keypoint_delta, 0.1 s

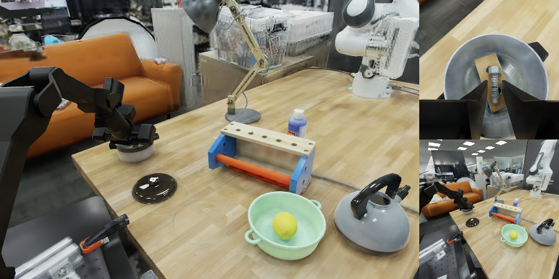R -268 423 742, 10 83 56, 98 1 -18, 20. Camera 471, -2 49 87, 100 5 0

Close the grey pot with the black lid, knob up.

R500488499496501501504501499
